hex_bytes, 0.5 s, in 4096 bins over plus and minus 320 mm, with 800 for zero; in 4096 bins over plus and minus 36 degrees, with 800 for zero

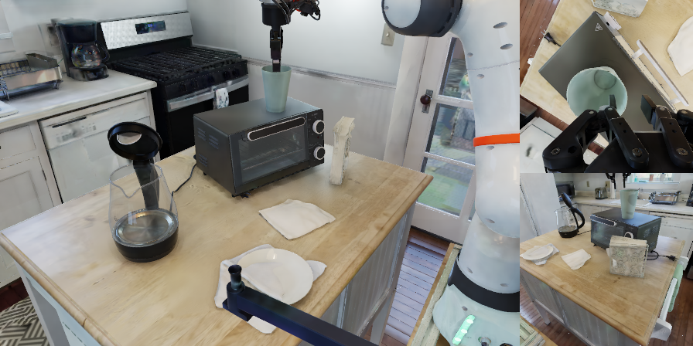R 48 254 1098, 3 99 10, -8 10 -99, 40. Camera 611, 0 48 88, 100 0 0

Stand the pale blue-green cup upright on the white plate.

8007FE8738018007F68C1
